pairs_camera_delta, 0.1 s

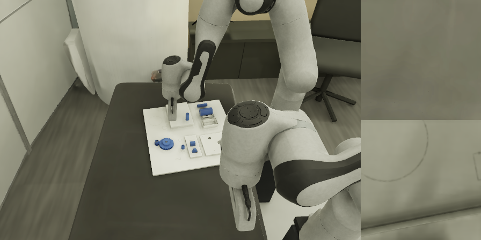R -35 -36 1288, -1 71 71, -1 -71 71, 11. L 135 193 679, 6 72 69, -3 -69 73, 77. Camera 919, 0 -71 -71

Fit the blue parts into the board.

R: position x=+0 y=-6 z=-6 rotation rx=-0.1 ry=+0.0 rz=+0.0 grip=-11
